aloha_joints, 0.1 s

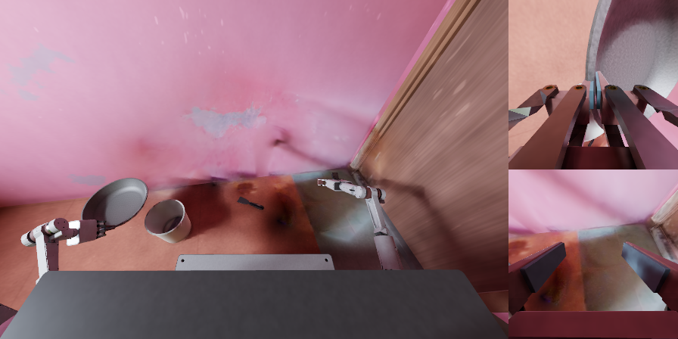R joints 110 -78 -87 -76 16 53 -7, 691 -401 296, 70 1 -71, 1 -100 -1, 78. L joints -78 -82 55 -108 -23 77 -71, 432 691 274, 45 7 -89, 87 17 46, 3. Torso joints 129. Base. Camera 113 -2 1085, 64 0 -77, 0 -100 -1
[-1.370, -1.435, 0.964, -1.890, -0.402, 1.351, -1.232, 0.03, 1.916, -1.356, -1.524, -1.333, 0.282, 0.917, -0.128, 1.00, 0.129, 0.000, 0.000, 0.000]

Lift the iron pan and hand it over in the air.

[-1.387, -1.435, 1.134, -1.899, -0.393, 1.357, -1.199, 0.00, 1.916, -1.356, -1.524, -1.333, 0.282, 0.917, -0.128, 1.00, 0.129, 0.000, 0.000, 0.000]
